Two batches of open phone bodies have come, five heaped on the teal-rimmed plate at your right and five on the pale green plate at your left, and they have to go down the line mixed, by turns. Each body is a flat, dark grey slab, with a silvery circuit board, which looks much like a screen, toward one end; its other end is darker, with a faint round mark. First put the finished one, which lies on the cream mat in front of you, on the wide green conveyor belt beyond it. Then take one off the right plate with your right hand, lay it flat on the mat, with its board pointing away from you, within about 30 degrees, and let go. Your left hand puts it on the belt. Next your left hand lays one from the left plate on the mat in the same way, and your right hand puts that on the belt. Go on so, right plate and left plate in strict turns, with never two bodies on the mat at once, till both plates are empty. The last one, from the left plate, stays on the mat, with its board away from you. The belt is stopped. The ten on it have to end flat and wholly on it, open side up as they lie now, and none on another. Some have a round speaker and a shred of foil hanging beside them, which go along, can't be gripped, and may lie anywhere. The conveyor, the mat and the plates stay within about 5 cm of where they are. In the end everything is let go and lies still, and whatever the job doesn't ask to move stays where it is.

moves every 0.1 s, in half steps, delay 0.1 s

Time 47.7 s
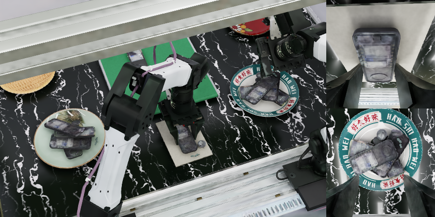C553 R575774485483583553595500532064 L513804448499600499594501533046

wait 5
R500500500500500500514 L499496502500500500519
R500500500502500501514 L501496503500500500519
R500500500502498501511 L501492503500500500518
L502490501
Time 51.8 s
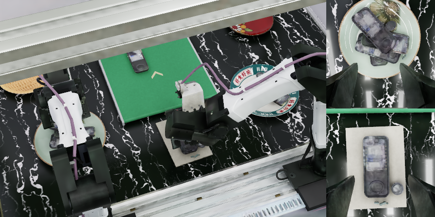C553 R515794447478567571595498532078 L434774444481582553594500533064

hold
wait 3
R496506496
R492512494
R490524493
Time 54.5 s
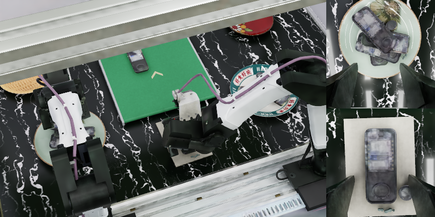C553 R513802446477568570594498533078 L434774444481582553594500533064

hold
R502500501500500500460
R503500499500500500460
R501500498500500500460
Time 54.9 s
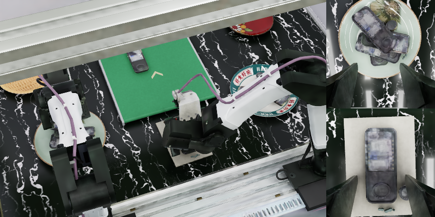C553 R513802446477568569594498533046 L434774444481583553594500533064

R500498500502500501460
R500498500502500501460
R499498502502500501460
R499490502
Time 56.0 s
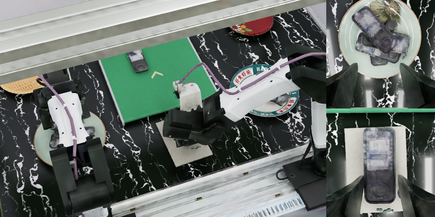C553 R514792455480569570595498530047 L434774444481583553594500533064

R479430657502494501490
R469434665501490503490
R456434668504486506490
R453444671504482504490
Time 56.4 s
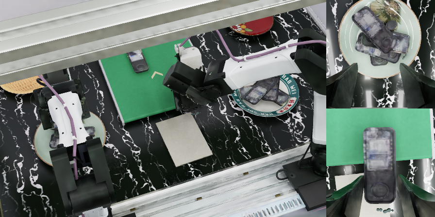C553 R514785481483569570597498526047 L434774444481583553594500533064

R455464670504482502490
R457472671504482502490
R455480674503482504490
R457484675504482504490
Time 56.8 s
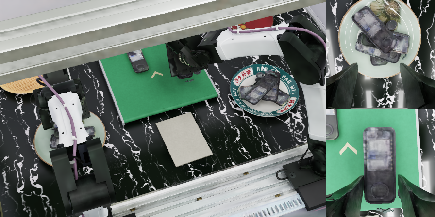C553 R511785508483571569596497527047 L434774444481583553594500533064

R458486674506484505490
R461488668506484505490
R464488652506484505490
R470488635505486503490
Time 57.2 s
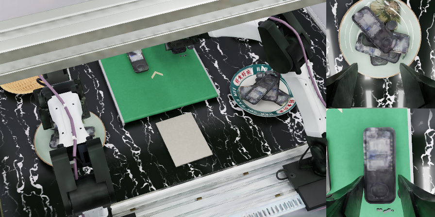C553 R507788534480570569596499528047 L434774444481583553594500533064

R478490610504486502490
R480490593502488501490
R485498571502488501490
R489504557503490499490
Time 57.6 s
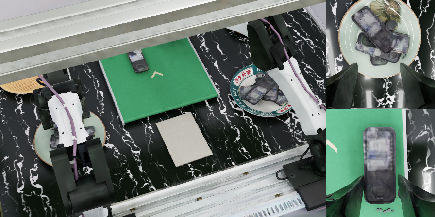C553 R505790548478569569595500530047 L434774444481583553594500533064

R493512537503490499490
R494514526503492499490
R491508518504492502490
R490500520506494505490
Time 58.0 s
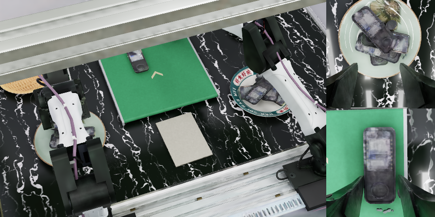C553 R505797550479572567595498532047 L434774444481583553594500533064

R490490520508494506490
R489488521508494506490
R492492521508494506490
R494494517507496504490
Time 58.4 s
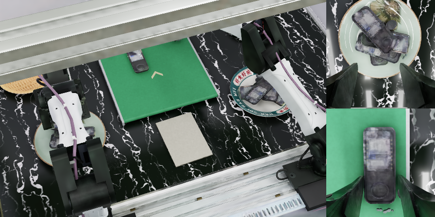C553 R504797551478571567595499532047 L434774444481583553594500533064

R494492517507496504490
R494490517507496504490
R494490517507496504490
R494490517507496504490
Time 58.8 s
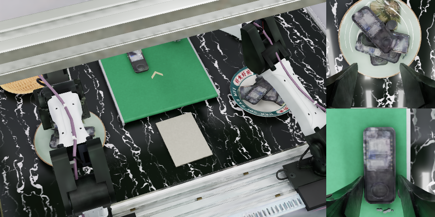C553 R504797551478571567595499532047 L434774444481583553594500533064

R495490515505496503490
R496490512505496503490
R497490510
R496488504
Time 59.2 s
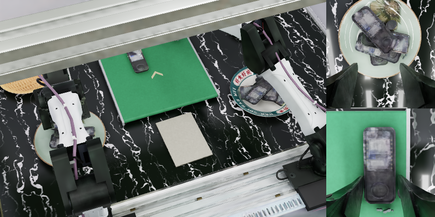C553 R504797553476569568594499534047 L434774444481583553594500533064

R497490501
R498494499
R499494497
R499494497
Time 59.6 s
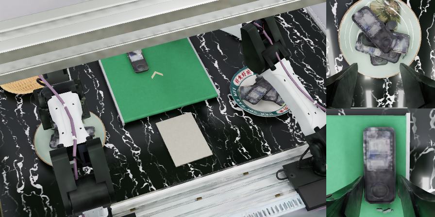C553 R504797553476568569594499534047 L434774444481583553594500533064

R499496497
R499496497
R499496497
R499496497
R499496497
R501496498
R499496497
R499496497
R499496497499502502522
R501496498499502502522
R501492498500502500521
R501488498
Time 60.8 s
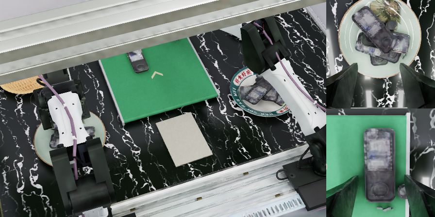C553 R504797553476569569594499534067 L434774444481583553594500533064

R501472498
R502456501
R507434495497496501500
R512412490496490503500
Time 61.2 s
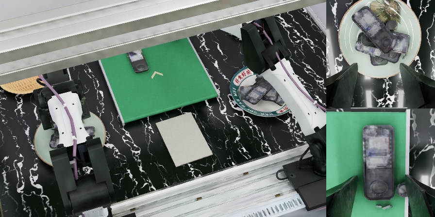C553 R504795552476570568594498534067 L434774444481583553594500533064

R532418462485468499500
R555418438475448496500
R589432411465422489500
R609452389457402483500
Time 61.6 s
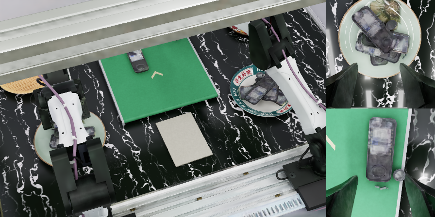C553 R513784545465578552584502554067 L434774444481583553594500533064

R618480367451384473500
R617502346448372465500
R619516329446366455500
R622506324451362451500
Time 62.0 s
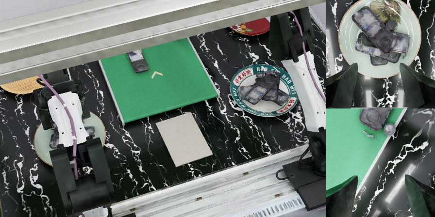C553 R531784528463592514547506588067 L434774444481583553594500533064

R626494328459362448500
R634494330463360444500
R643490330474360440500
R645480335482358437500
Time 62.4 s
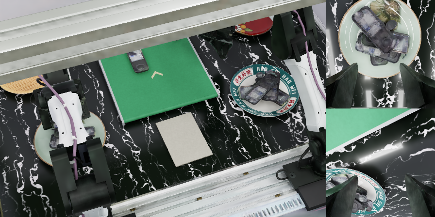C553 R547786509485598486498514599067 L434774444481583553594500533064

R631484360495368444500
R615492390503380450500
R589512430505408462500
R561528463505432471500
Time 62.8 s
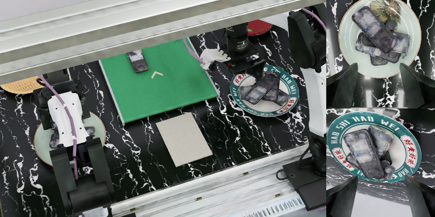C553 R564784487519597485448523583067 L434774444481583553594500533064

R530530493504458482500
R517530502502476487500
R508516502498486490500
R507508495496490491500
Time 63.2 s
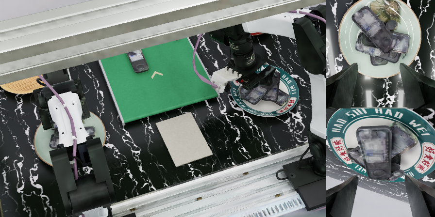C553 R567789488524597493438521575067 L434774444481583553594500533064

R510502489493492492500
R510502485491492491500
R512502481489494490500
R514502480489494490500
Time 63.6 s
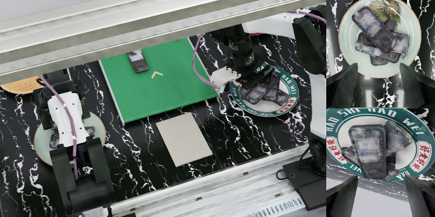C553 R567789488524597495437520575067 L434774444481583553594500533064

R514502480489496490500
R513502482489496490500
R512502486493498492500
R506504492494500495500
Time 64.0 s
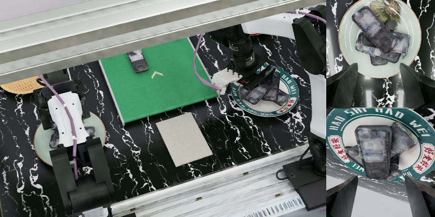C553 R568788486527596492436524573067 L434774444481583553594500533064

R504506497
R501506498
R499504502
hold
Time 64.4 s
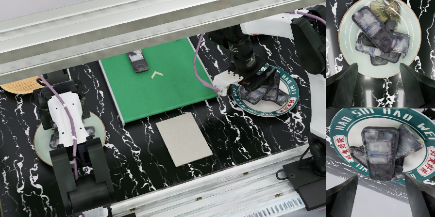C553 R569789486529595490436527572067 L434774444481583553594500533064

hold
R498500504
R496500503
R496500503
R496500503
R498498504
R498498504
R499506502504500504500
R502514501508498506500
R503520499512496508500
R506522496512496508500
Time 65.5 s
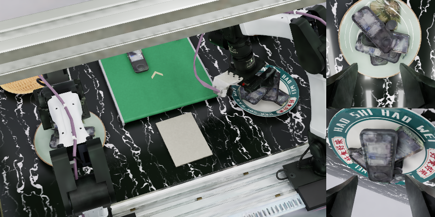C553 R569792485529595490436527572067 L434774444481583553594500533064

R503514504513496511500
R497508510513496511500
R499506511512498508500
R500508509508498506500
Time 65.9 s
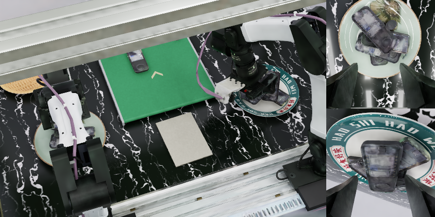C553 R570795484527596492435524572067 L434774444481583553594500533064

R502506505506498505500
R502504505506498505500
R503502504505498503500
R503500504505498503500
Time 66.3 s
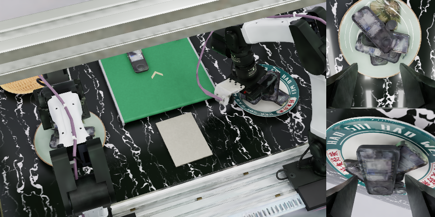C553 R570797485526596493435523572067 L434774444481583553594500533064

R503498504505498503500
R504498502505498503500
R505496503
R505496503
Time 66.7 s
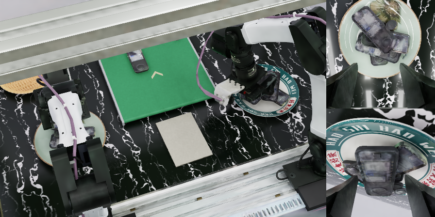C553 R570797484526596494434523572067 L434774444481583553594500533064

R503494504
R502492505
R500492504
R501496503
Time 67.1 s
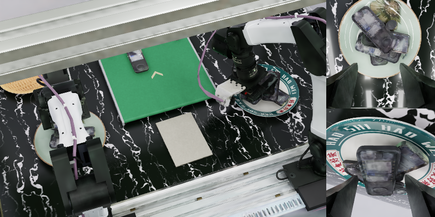C553 R570796485525597496433520572067 L434774444481583553594500533064

hold
hold
hold
R503502499498500499460
R501502498498500499460
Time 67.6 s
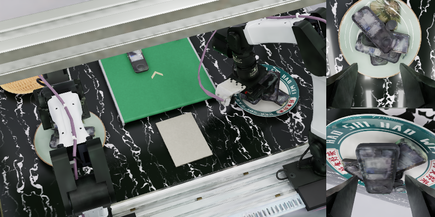C553 R570796485525597496433520572058 L434774444481583553594500533064

R501502498498500499460
R501502498498500499460
R501502498498500499460
R501502498500500500460
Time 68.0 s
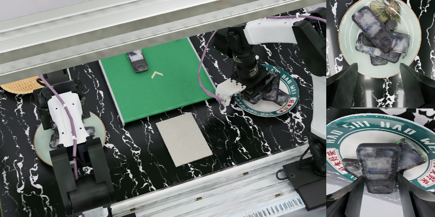C553 R570796485525597496433520572046 L434774444481583553594500533064

R501494498
R501486498
R499466497
R496444498500502500490
R479430487501520503490
R456422480504538506490
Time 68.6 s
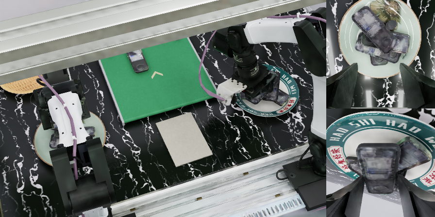C553 R570793485526596495434521572046 L434774444481583553594500533064

R424440451504574509490
R396460421503602513490
R370486397503630513490
R361508385500650513490
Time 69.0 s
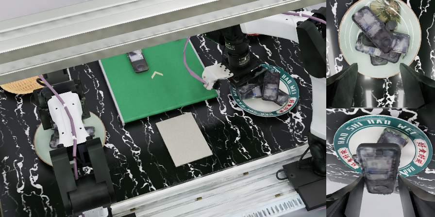C553 R555784479516598494469511594047 L434774444481583553594500533064

R361518388505664512490
R359520394510672512490
R353522404515676510490
R345528411519678512490
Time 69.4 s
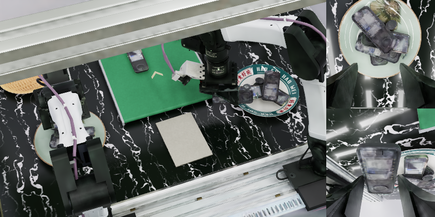C553 R543786467510599490524507597047 L434774444481583553594500533064

R344532418518666509490
R346534423518656509490
R352534430516630508490
R362532440514606507490
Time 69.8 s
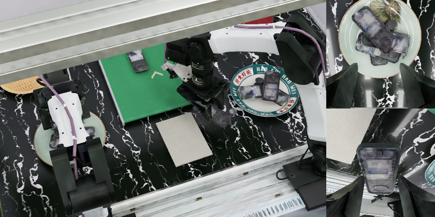C553 R525791454505600495580499560047 L434774444481583553594500533064

R386534454510580507490
R410536470509558504490
R437540487507540504490
R451542496506526505490
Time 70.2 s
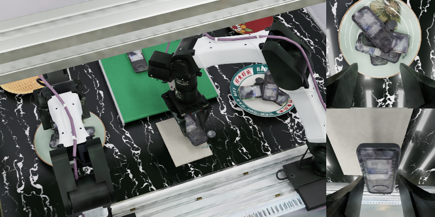C553 R516796449505600496592497539047 L434774444481583553594500533064

R461538498506516505490
R470536498505510507490
R478536496504508504490
R485536495504504502490
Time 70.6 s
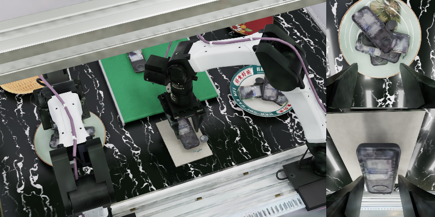C553 R513800449502600497594499534047 L434774444481583553594500533064

R485528495
R485524495
R486520493
R488520492
